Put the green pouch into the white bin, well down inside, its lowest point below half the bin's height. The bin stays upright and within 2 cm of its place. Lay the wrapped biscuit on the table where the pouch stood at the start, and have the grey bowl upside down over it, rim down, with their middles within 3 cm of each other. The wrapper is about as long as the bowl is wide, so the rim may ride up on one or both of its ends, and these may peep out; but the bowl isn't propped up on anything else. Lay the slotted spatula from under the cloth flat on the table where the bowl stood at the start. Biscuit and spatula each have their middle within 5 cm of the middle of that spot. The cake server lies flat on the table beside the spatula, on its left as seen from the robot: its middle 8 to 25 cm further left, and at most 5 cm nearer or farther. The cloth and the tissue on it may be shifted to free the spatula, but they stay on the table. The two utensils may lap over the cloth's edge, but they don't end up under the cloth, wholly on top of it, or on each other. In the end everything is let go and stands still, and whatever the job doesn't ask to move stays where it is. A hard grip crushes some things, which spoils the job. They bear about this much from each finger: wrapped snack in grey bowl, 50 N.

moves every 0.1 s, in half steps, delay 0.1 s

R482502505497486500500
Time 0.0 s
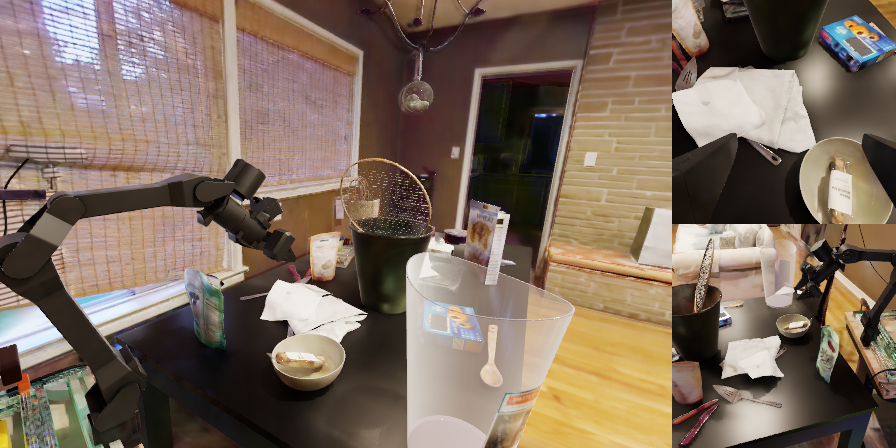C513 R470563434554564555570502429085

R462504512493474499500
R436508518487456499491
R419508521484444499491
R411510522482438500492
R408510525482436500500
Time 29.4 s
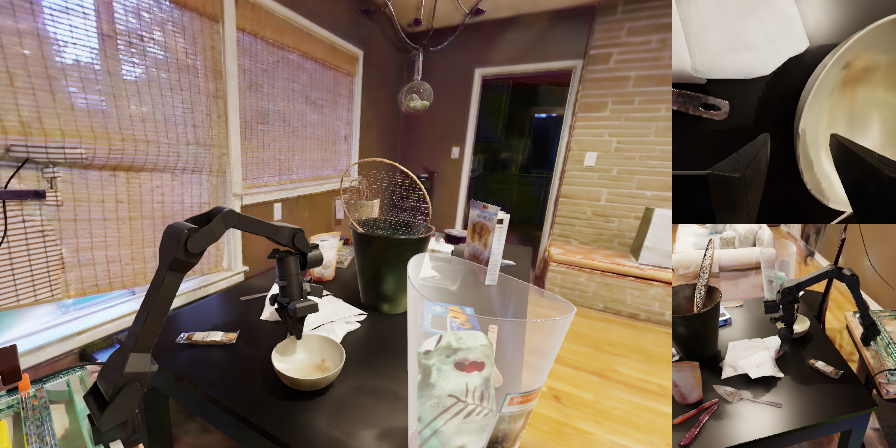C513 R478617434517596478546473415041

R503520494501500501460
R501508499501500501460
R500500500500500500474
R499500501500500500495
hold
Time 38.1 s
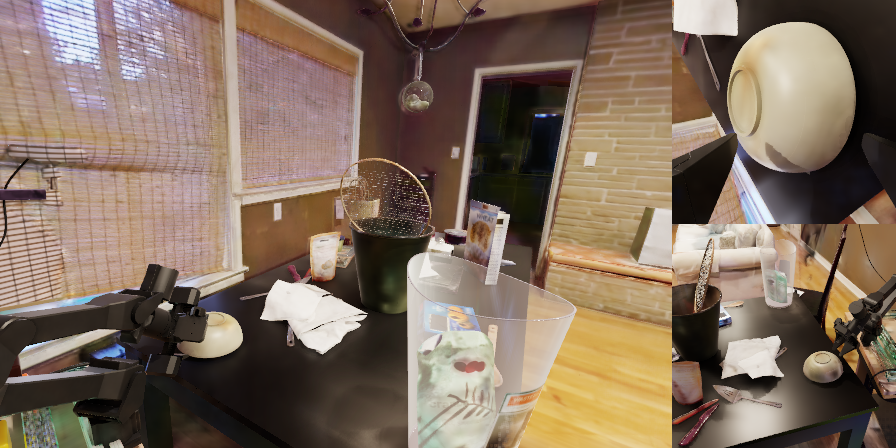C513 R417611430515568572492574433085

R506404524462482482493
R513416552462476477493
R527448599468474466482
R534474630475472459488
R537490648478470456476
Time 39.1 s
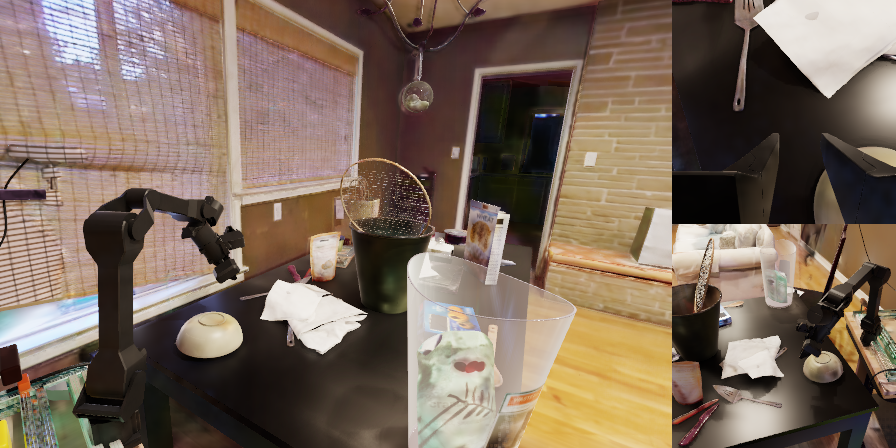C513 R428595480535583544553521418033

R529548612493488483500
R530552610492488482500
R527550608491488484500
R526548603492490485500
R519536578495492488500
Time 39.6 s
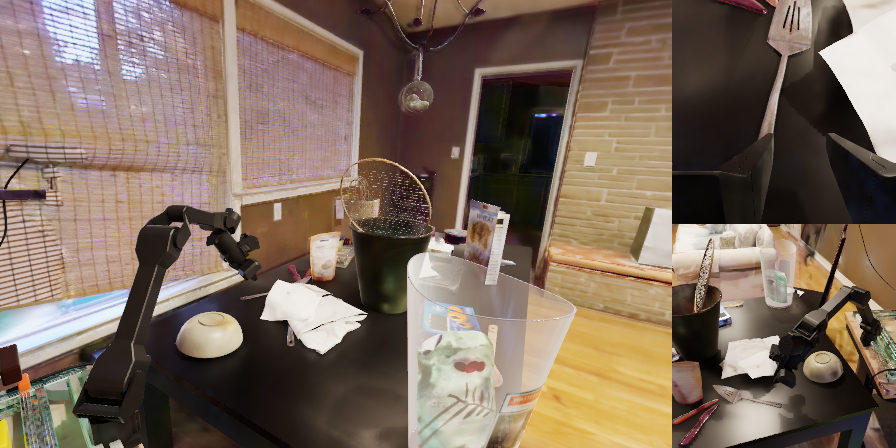C513 R435608508542581541564506423036

R514526556497494492500
R509512526
R503502508
hold
hold
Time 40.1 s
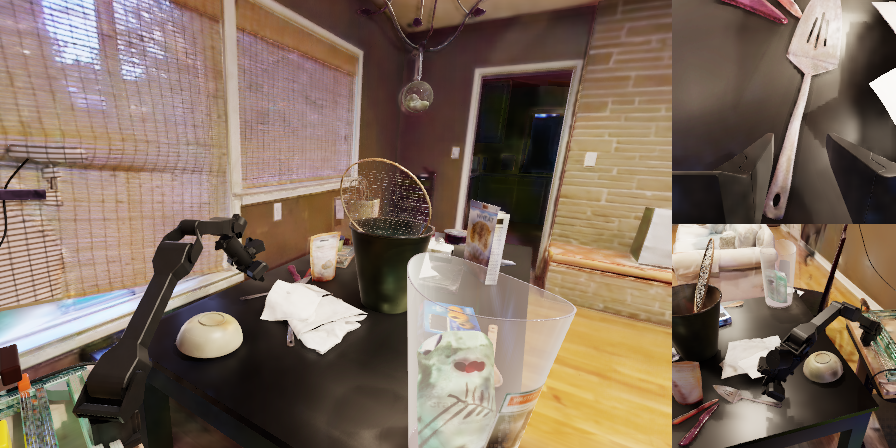C513 R437614518544580541567501426036

R509518508
R516536515501500499500
R524552521503498497500
R524558521
R519546517500498497500
R512532511
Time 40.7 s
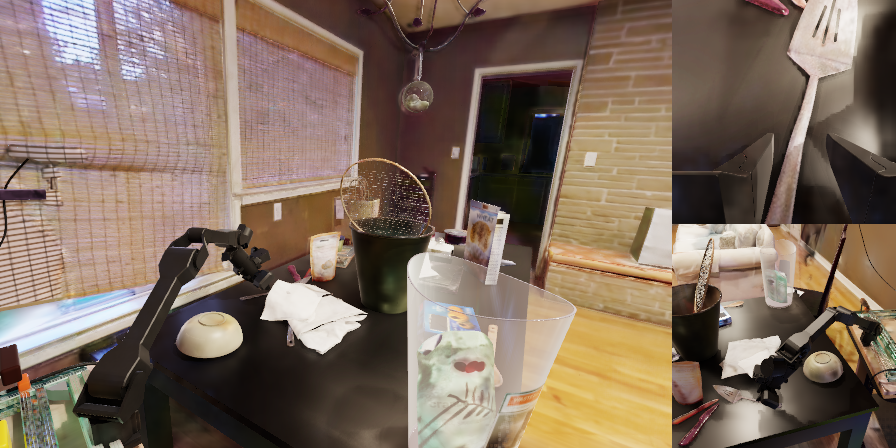C513 R441624521545579542568501426036

R506520505
R501514501
R501514499
R500514500
R500510500500500500464
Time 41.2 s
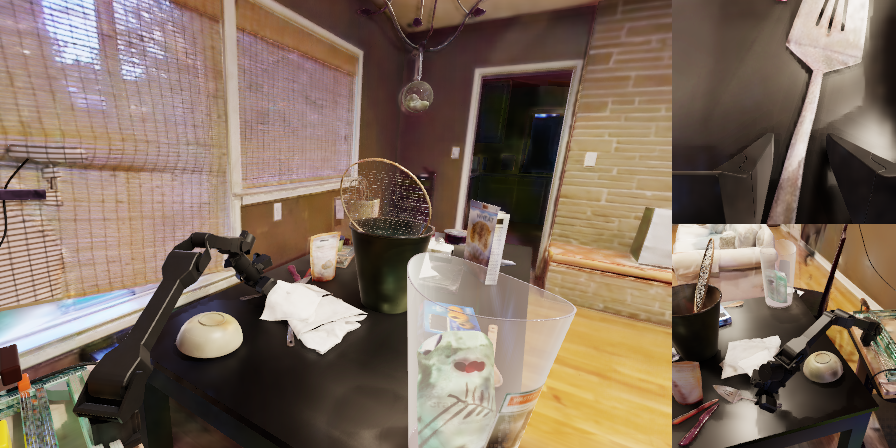C513 R443628522546578542568501426036

R500504500500500500464
R499504499500500500479
R496504499500498500490
R499504499499498501490
R499506499499500501490
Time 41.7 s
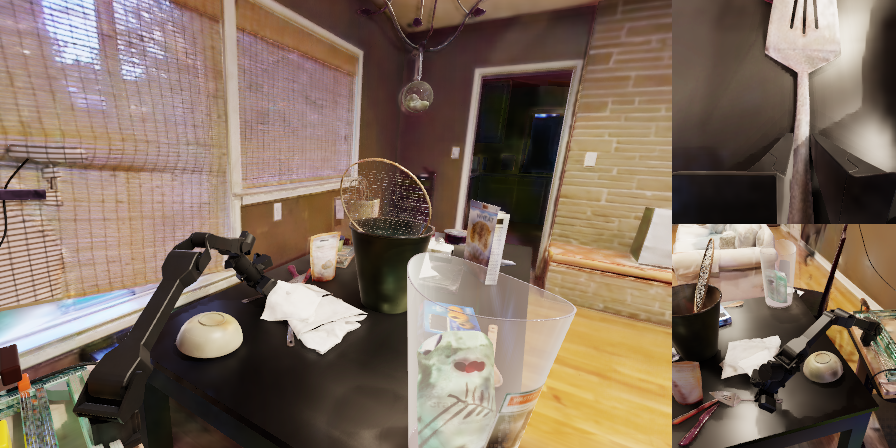C513 R443628522546577543567501426010

hold
hold
hold
hold
R495478493
R489452488
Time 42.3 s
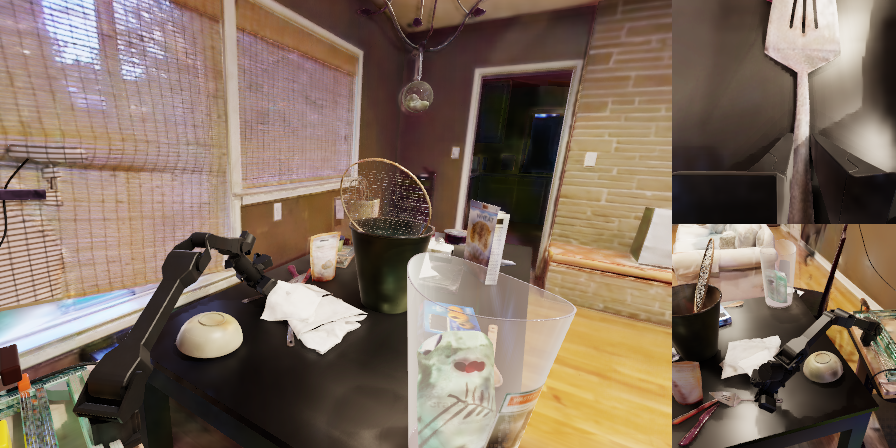C513 R443628522546578543568501426010

R480428480
R475410477
R468400461503498503490
R466398445502496504490
R488426409502502504490
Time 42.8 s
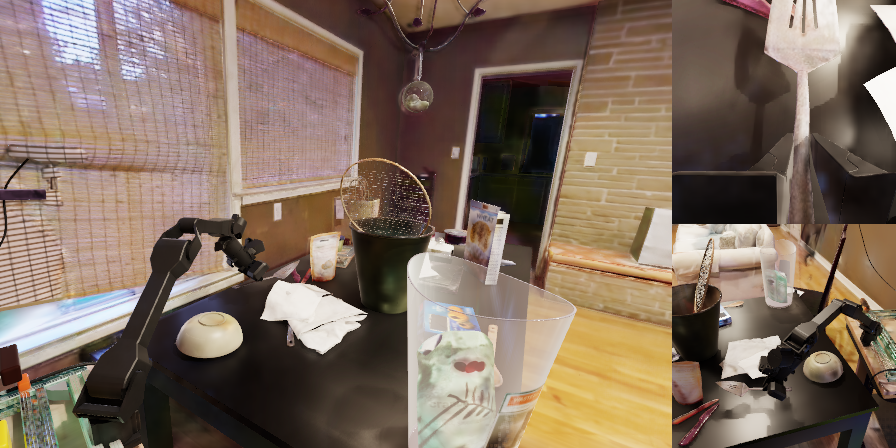C513 R436611515544579543569501428010

R512454379501506501490
R535482362500508500490
R543494362500508497490
R543496362503508497490
R543498362501508499490
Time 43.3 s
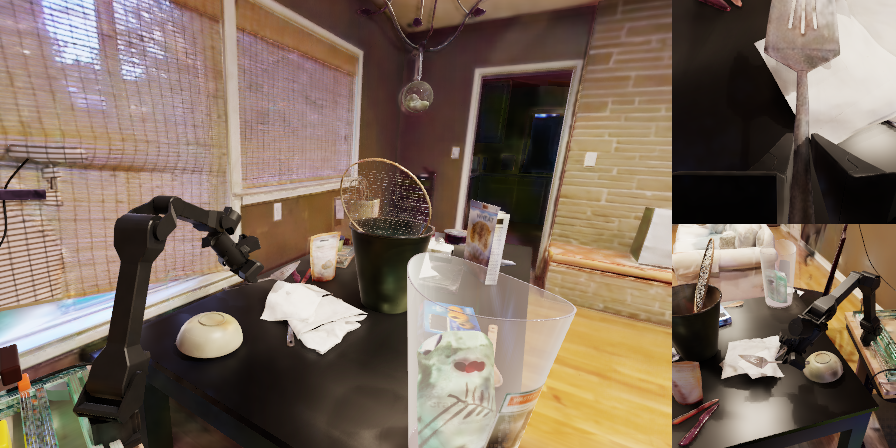C513 R441603484545580540565502424010

R543496362501508499490
R545496360500508497490
R545498360500508497490
R543496362500508497490
R543498362503508497490
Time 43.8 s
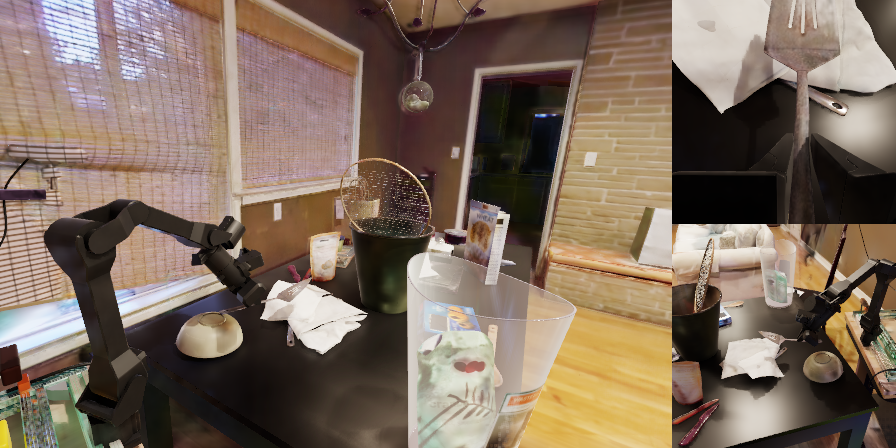C513 R451602449549579537560501420010

R543502364503508497490
R536524385500506497490
R529542408500506497490
R518566447
R510578477
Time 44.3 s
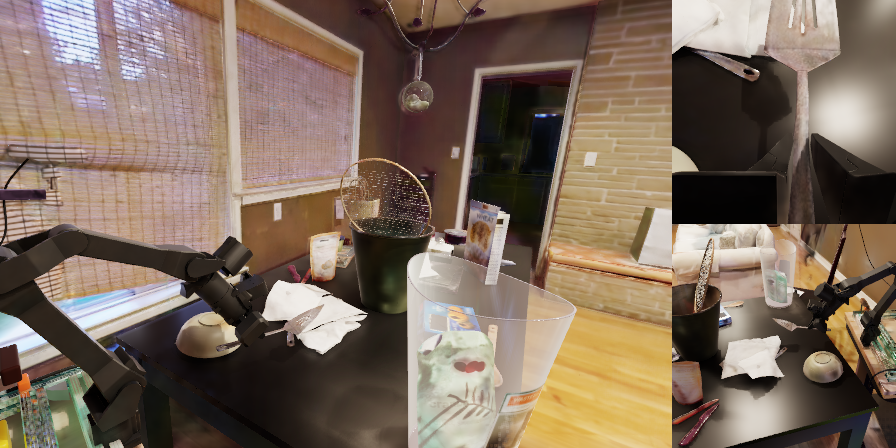C513 R460608420551579534555500417010

R504582496
R504578498
R501554501
R501532501
R503516503
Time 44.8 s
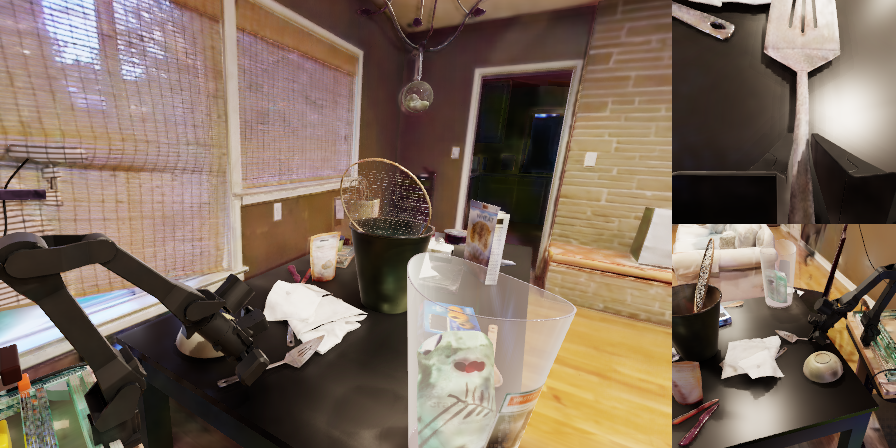C513 R460626418552579534555500416010

R503514500
R504504501501500499520
R501500501501500499520
R500500500500500500519
R500500500
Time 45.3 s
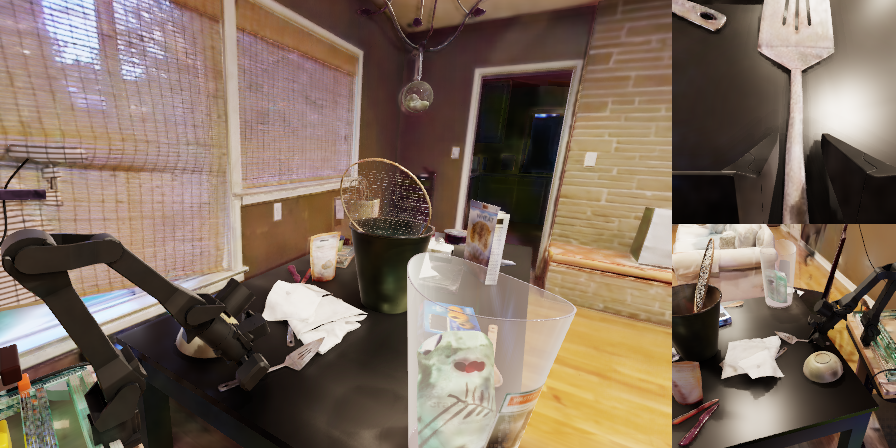C513 R461628418552579533554499416029

R499498499
R497496500
R500494500
hold
R501496501
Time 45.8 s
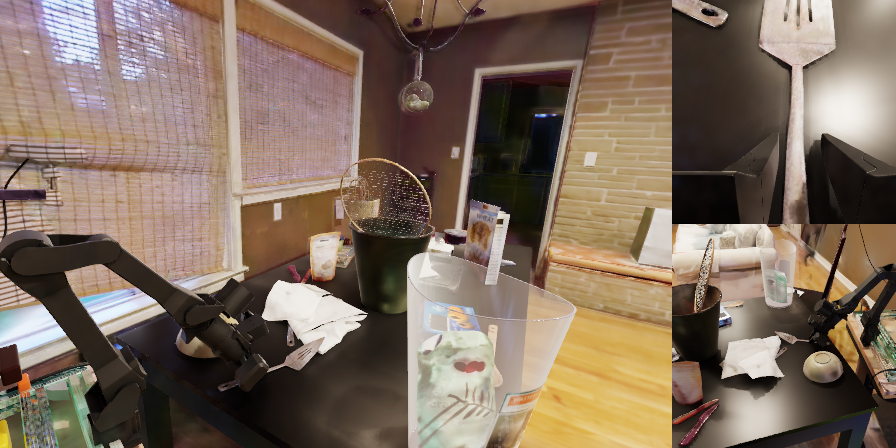C513 R460628417551579533555500416029

R501496501
R501472501
R501448501
R508428512497488500500
R514422526497476500500
R521434543493442502500
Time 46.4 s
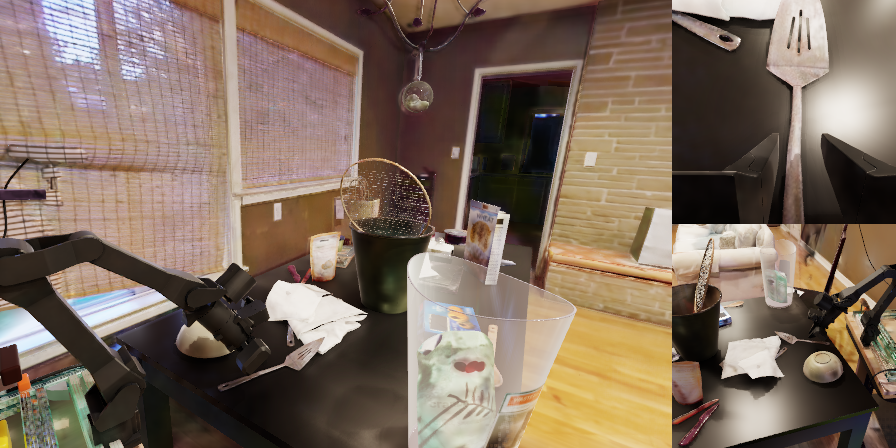C513 R461618419549580535559499419029

R521454551489414503500
R524468557486400504500
R525476562486400504500
R532498572487414502500
R537518579490426502500
